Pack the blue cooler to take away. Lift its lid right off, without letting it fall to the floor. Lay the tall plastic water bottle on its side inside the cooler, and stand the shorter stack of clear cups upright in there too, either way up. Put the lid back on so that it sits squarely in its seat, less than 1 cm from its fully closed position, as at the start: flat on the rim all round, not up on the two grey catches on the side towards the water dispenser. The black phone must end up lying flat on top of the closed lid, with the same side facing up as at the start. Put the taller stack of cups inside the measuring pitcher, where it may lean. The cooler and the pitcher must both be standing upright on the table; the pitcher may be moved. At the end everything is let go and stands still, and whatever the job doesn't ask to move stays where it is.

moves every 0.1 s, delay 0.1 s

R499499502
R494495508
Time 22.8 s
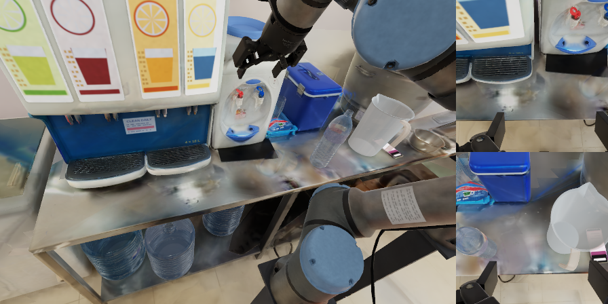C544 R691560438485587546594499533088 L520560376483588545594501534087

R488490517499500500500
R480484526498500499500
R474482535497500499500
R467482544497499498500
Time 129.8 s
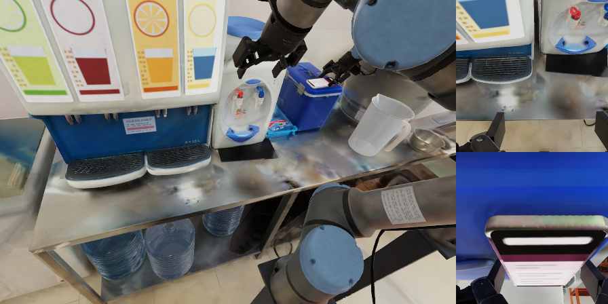C544 R632621517438575478535501406076 L520560376483588545594501534087

hold
R500501499500500500514
R500501500500500500512
R500500500500500500512
R500499500500500500506
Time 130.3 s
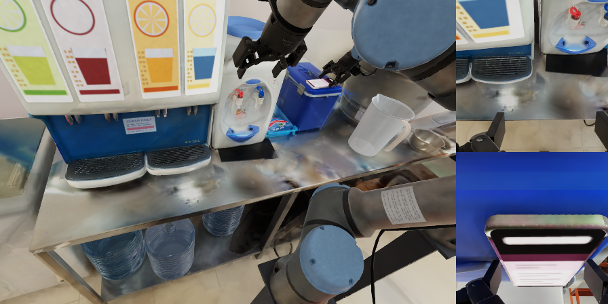C544 R632621517438575478535501406085 L520560376483588545594501534087

hold
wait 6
R501494500
R502488501
R502482502
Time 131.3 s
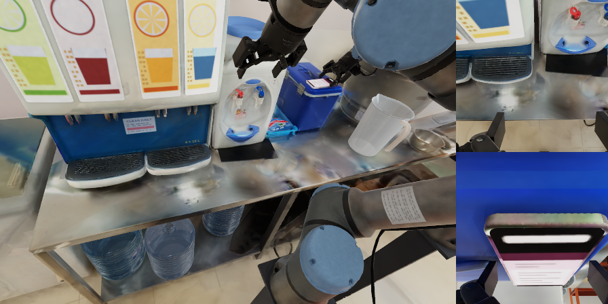C544 R632621517438575478535501406087 L520560376483588545594501534087

R503481502
R503482502
R502487501
R502487502
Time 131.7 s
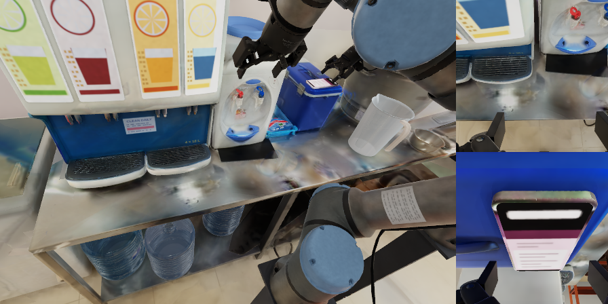C544 R632615517438575478535501406087 L520560376483588545594501534087

R502485501
R503482502
R503482502
R503482502
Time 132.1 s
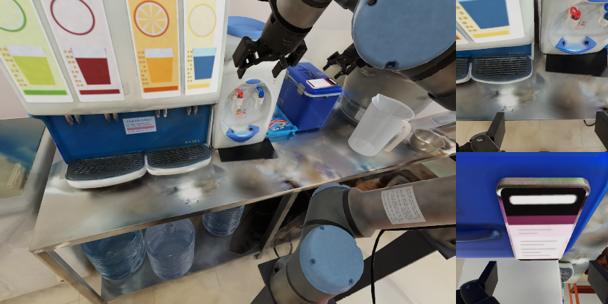C544 R633610518438575478535501406087 L520560376483588545594501534087

R502487501
R502493501
R501498501
R501498501
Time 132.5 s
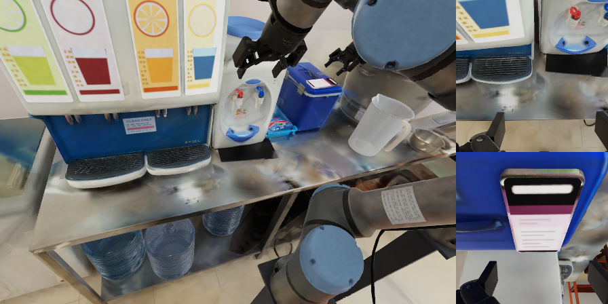C544 R634606518438575478535501406087 L520560376483588545594501534087

hold
hold
hold
hold
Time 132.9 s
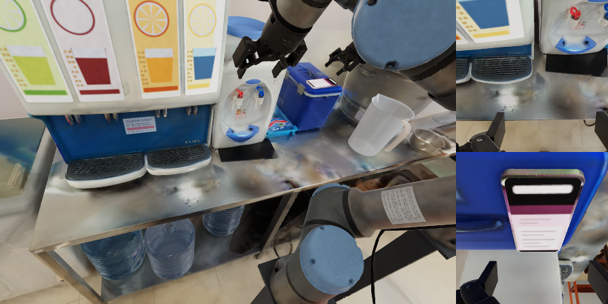C544 R634606518438575478535501406087 L520560376483588545594501534087

hold
hold
hold
hold
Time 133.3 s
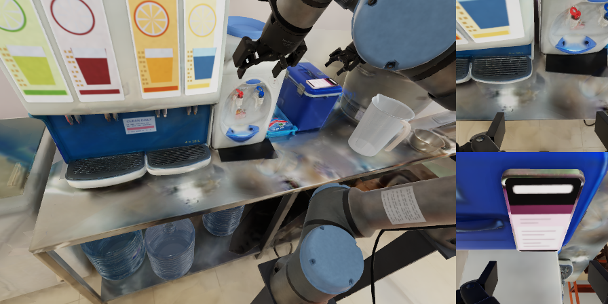C544 R634606518438575478535501406087 L520560376483588545594501534087

hold
hold
hold
hold
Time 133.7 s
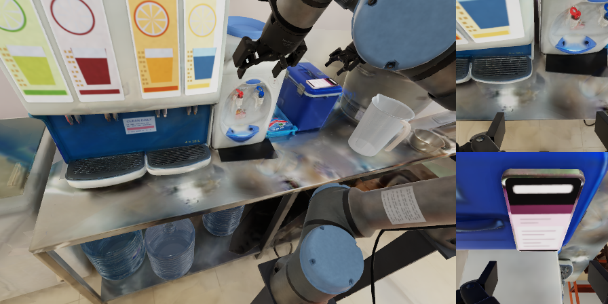C544 R634606518438575478535501406087 L520560376483588545594501534087

done
